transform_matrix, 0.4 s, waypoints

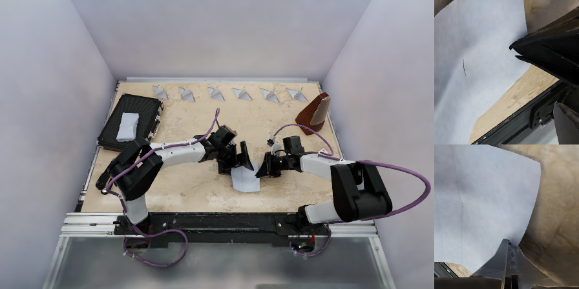R 202 -155 15, 17 67 -72, 8 -74 -67, 0. L 206 -79 62, 4 -65 -76, 3 -76 65, 87. Camera -106 21 856, 48 0 -88, 0 -100 0
right matrix: 0.983 0.080 0.166 0.202 -0.054 -0.738 0.672 -0.155 0.176 -0.670 -0.721 0.015; gripper: 0.000
left matrix: 0.999 0.025 0.042 0.206 0.046 -0.762 -0.645 -0.079 0.015 0.647 -0.763 0.062; gripper: 0.087

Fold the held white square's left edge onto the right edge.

right matrix: 0.986 0.069 0.152 0.196 -0.045 -0.767 0.640 -0.158 0.160 -0.638 -0.753 0.007
left matrix: 0.998 0.026 0.050 0.207 0.055 -0.608 -0.792 -0.089 0.010 0.793 -0.609 0.079; gripper: 0.086
